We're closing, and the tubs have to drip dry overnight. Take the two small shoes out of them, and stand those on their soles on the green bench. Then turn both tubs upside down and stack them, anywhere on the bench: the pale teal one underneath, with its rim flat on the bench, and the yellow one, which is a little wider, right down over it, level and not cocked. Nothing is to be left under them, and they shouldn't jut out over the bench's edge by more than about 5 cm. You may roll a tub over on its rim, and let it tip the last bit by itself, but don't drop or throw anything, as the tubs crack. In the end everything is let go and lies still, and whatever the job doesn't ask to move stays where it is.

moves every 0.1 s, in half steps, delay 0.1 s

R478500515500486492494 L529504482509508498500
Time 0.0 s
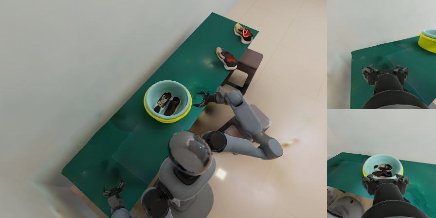C561 R554778422427560533541499591103e648747319 L412816289462559571588500548104e523780194

R456502532504474483494 L557510462517516492500
R434502549507460475495e506414662 L579524423515512489500e564398463
R425506554506454471500e484404685 L591520407512510492500e570376461
R419512554507450466500 L597518393500502494500
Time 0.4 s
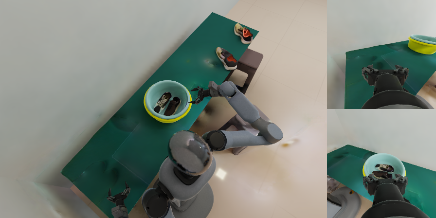C561 R543778428430569519519492598098e648738341 L425816281471551581592493538104e532768191

R422514557510452467500 L589510390493494498500
R421514550514454468500 L579498399489490502500e584360521
R421516544517454468500 L567494407484486503500e544310495
R422522536519454467500 L556496428483488502500
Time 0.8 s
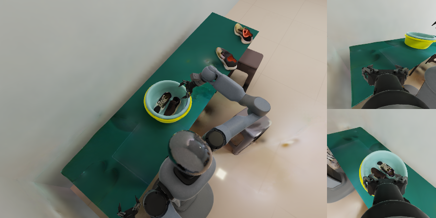C561 R527781438445583503480483597098e635727375 L441816260467554577591496542104e548743193

R422524533519456467500 L548498446484490501500
R425530522522460464500 L524496476493494501500e482404489
R427534515524462464500 L512500492e469436477
R428540501525462462500 L504500502
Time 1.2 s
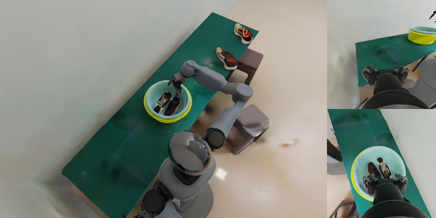C561 R511787444468595503446479582098e614723396 L448816251461559571588500548104e549717191

R432542497527466459500
R440542487526472463500 Le468466480
R448542482523476466500 Le460458474
R463534483518482473500e413458523 L506502500
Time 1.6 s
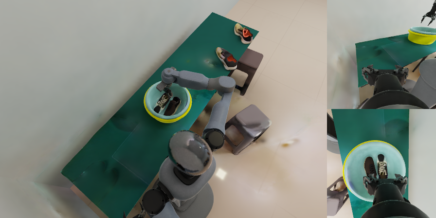C561 R499796443493598518424483563098e592719408 L448816251461559571588500548104e545712188

R470524484515486478500e426452513
R489506499509494489500
R496502501 Le477480486
R503498506 Le479480489
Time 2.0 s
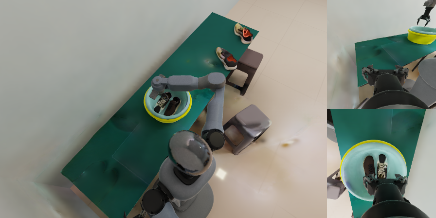C561 R494801440503597525418488555098e580713411 L448816251462559571588500548104e543710187

hold
hold
hold
hold
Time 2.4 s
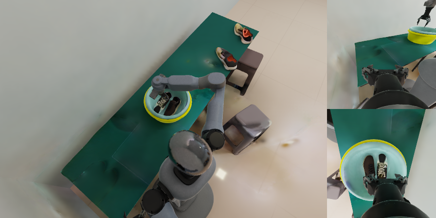C561 R494800441503597525418488556098e580713410 L448816251462559571588500548104e541708186

hold
hold
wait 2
R501530501500502500500
R503560506501504499500
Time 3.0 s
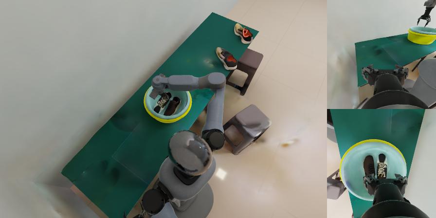C561 R493801441502597526418487556098e579714411 L448816251462559571588500548104e541708186

R510596508499508496500
R507610510499508499500e471524507
R508606512499506499500e473524506
R511590515
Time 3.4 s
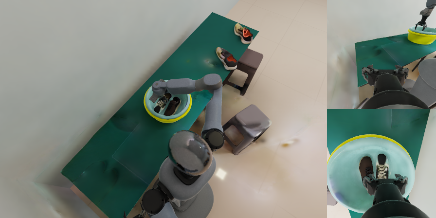C561 R494821444504597526421488560098e576719412 L448816251462559571588500548104e541708186

R506570513
R507560510
R504544507
R504534504
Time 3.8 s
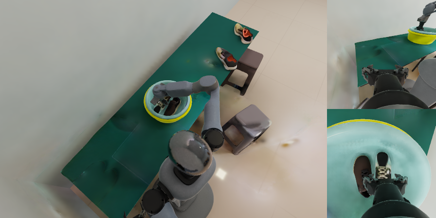C561 R495832446505597526421488560098e573723412 L448816251462559571588500548104e541708186

R503518503
R501508499
R500504497
R500504497
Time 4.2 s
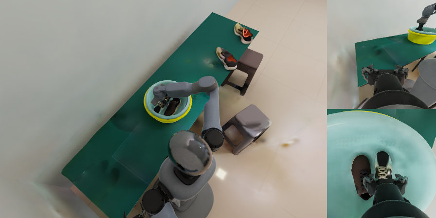C561 R495835447505597526421488560098e573724412 L448816251462559571588500548104e541708186

R500504497
R499504496
R500504497
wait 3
R501502499500502500460
R501502499500502500460
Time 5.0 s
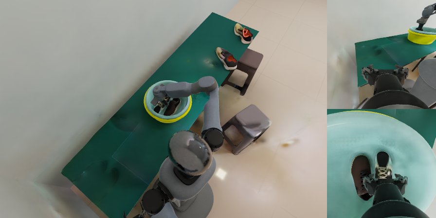C561 R495835447505597525421488560092e572725412 L448816251462559571588500548104e541708186

R500500500500500500460
R497496503500500500460
R497496503500500500460
R497498503500500500460
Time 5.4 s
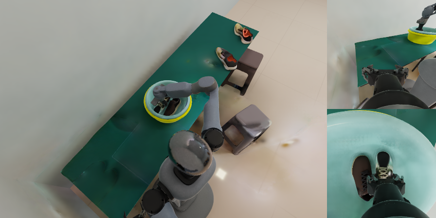C561 R496836447506597525421489561077e572725412 L448816251462559571588500548104e541708186

R497498503
R497498503
R497498503
hold
R499474501
R499450501
R497406503
R497378503
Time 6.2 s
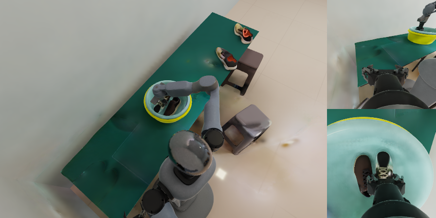C561 R496827446507597524421490561077e574720412 L448816251462559571588500548104e541708186

R494360505
R498360504
R526372517503500506490
R551382529501500510490e575444473
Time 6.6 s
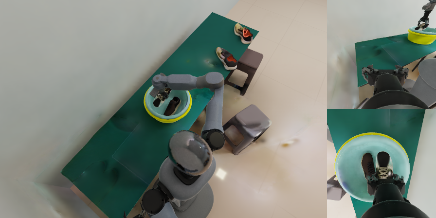C561 R497803447505597525421489560077e580712410 L448816251462559571588500548104e541708186

R589418541499500511490e604466463
R606444552501500513490
R623472553498502513490
R621478553498500513490
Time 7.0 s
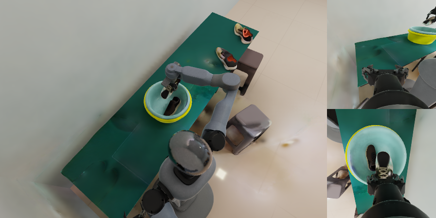C561 R515788456497597524422483560077e599708403 L448816251462559571588500548104e541708186

R621484553498500510490
R622490557498502510490
R622500557498502507490
R623506558498502504490
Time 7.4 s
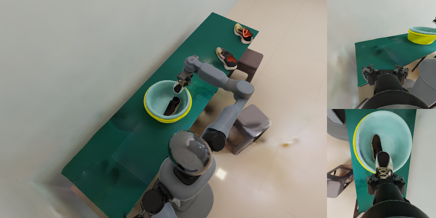C561 R543786468490597522422478559077e618717393 L448816251462559571588500548104e541708186

R620518558
R622528560
R618548555497502494490
R615564552496502490490
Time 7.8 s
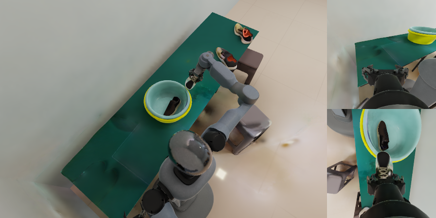C561 R563791478489597522422478558077e624722389 L448816251462559571588500548104e541708186

R602580547498504486490
R595592546498504480490
R579606536497502476490
R571614533497502473490
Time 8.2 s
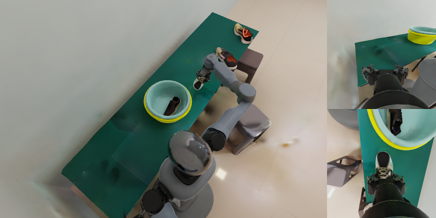C561 R582808488500598521420487559077e620721392 L448816251462559571588500548104e541708186

R557612521497502476490
R546604515500502479490
R528582507499502487490e452500530
R517564501497502494490e462502524
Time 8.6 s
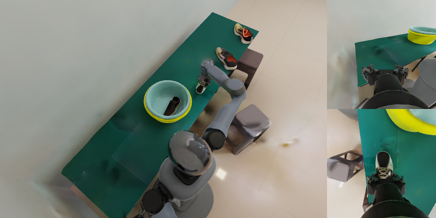C561 R590829492513597520420499560077e610720400 L448816251462559571588500548104e541708186

R514542504
R511534501
R507518499
R503506500
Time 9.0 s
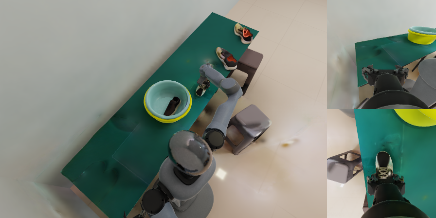C561 R592838492515597519420500560077e604721403 L448816251462559571588500548104e541708186

hold
hold
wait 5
R501498499501500499521
R501498499501500499521
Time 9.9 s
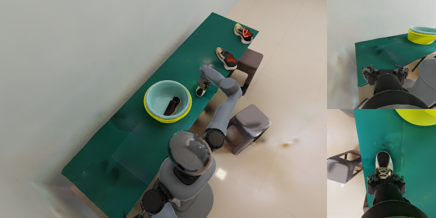C561 R592838493516597520420501560078e604721403 L448816251462559571588500548104e541708186

R495476494500500500518
R492454488500500500506
R486420488
R482396486
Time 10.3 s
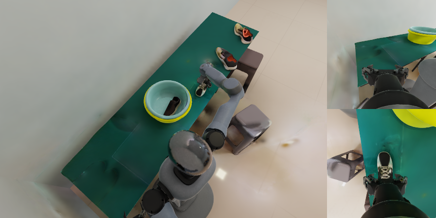C561 R593831491517597520421502561097e608719400 L448816251462559571588500548104e541708186

R454388479503500506500
R429392470502500509500
R399416454502500509500
R384438446504500507500
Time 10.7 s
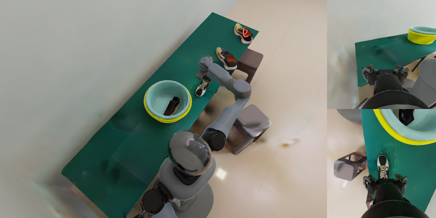C561 R584810486515597520422499562097e616717395 L448816251462559571588500548104e541708186

R376454434501498504500
R380456433501498504500
R379462432499494501500
R379468429496492498500
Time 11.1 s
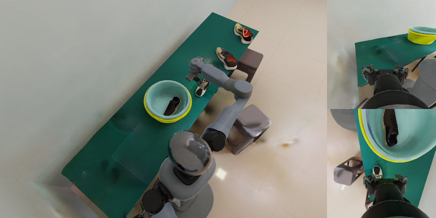C561 R561801473512597520423497563097e615715396 L448816251462559571588500548104e541708186

R380478428496490493500
R385486424495490491500
R388500418491488487500e405434532
R392506420491486484500e385428531
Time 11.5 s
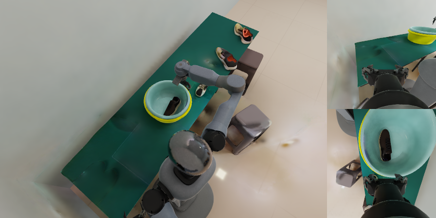C561 R537797458515598516419503559097e602707402 L448816251462559571588500548104e541708186

R408510432492484480500
R420516435490484480500
R442520448491488484500
R454516464494490487500e411464500
